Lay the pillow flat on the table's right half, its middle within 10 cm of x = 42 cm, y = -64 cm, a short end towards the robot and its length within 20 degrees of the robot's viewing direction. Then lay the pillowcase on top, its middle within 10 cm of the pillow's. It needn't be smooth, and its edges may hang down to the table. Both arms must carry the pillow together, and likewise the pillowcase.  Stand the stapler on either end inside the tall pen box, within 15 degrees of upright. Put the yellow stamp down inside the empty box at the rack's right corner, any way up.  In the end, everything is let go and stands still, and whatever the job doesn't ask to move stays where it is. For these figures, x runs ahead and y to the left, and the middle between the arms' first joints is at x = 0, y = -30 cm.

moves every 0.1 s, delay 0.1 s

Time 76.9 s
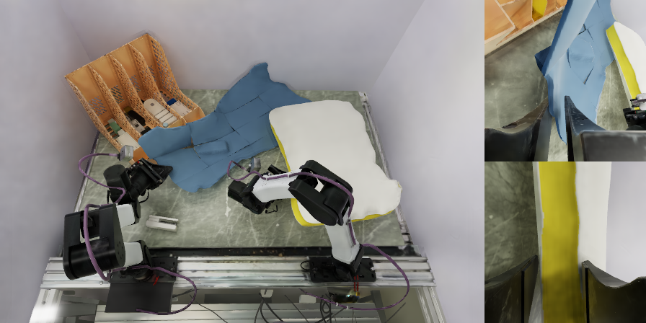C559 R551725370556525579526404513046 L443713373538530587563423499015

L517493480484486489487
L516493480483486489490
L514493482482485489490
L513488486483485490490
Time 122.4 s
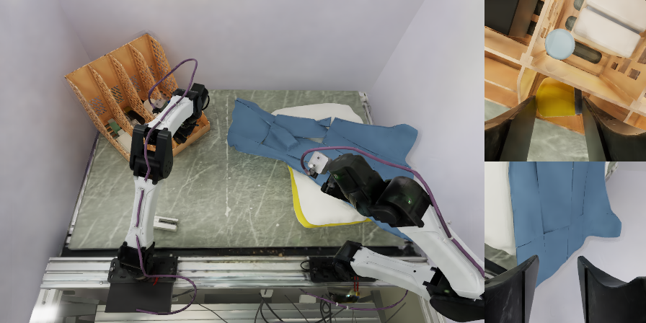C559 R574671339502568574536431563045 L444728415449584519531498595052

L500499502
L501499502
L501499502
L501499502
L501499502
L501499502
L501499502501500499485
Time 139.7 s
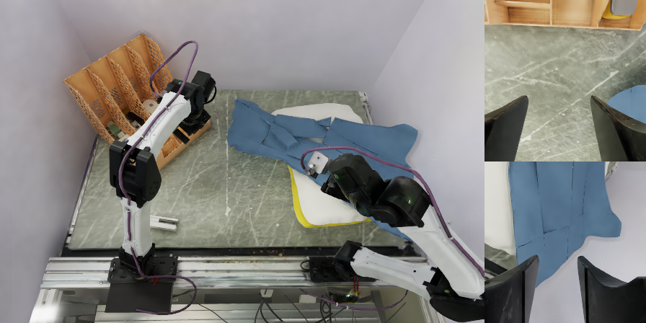C559 R574671339502568574536431563045 L458696393473592528555491583073

L482487447491491481500
L484492447491492481500
L485495447490492480500
L485497447490492480500
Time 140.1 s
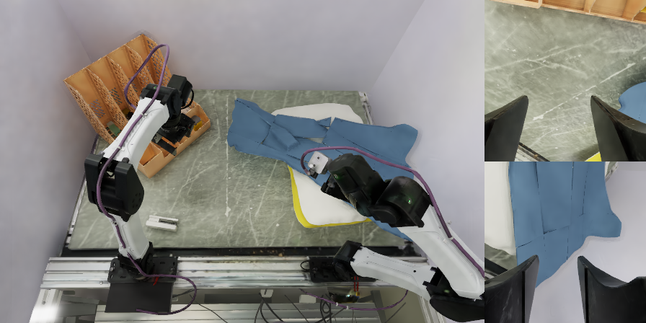C559 R574671339502568574536431563045 L450695379484597518545491589073

L486499448491492480500
L487501448491493480500
L488503448491494480500
L495500462493497484500
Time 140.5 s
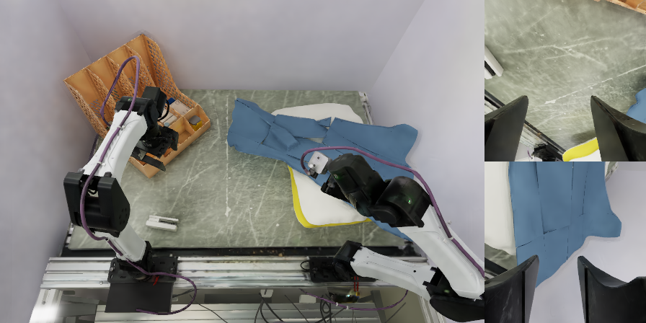C559 R574671339502568574536431563045 L442697366497600509533493594073

L496501462493498484500
L496504460493498484500
L491509452492497482500
L494504462494498485500
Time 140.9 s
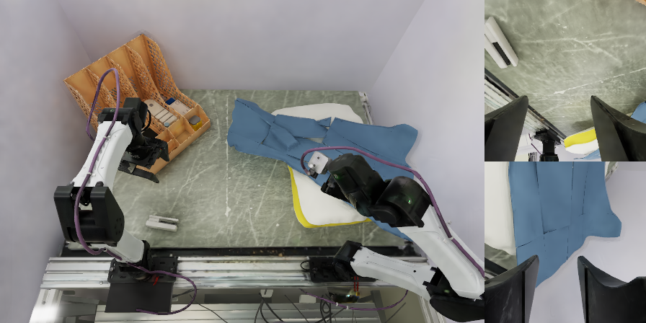C559 R574671339502568574536431563045 L437700356507600502525496597073

L496503464496499485500
L497506462495499484500
L494511454493497482500
L496507463495497485500
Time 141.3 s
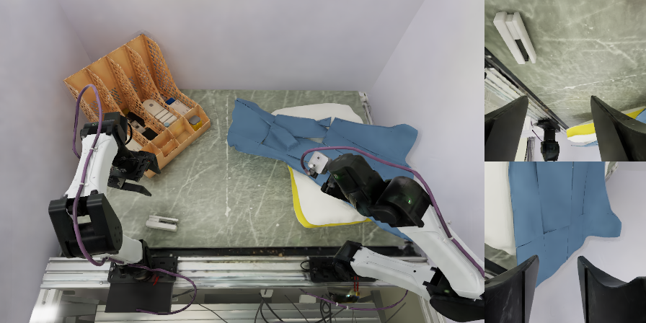C559 R574671339502568574536431563045 L431704347517598497518500598073

L499509465495499484500
L500513465495499482500
L500515465495498482500
L501519473497499486500
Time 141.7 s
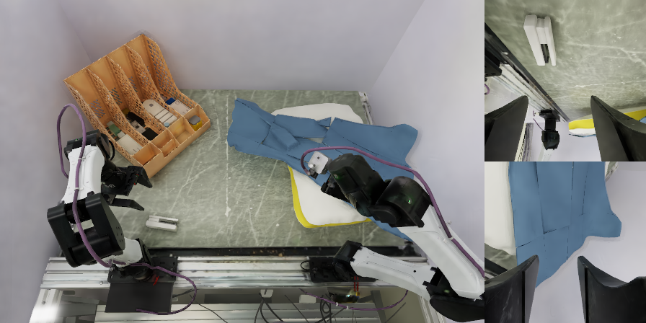C559 R574671339502568574536431563045 L427710337528596491512506599073

L507519483501502490500
L509520490502503492500
L508519494503502493500
L506513497503501494500
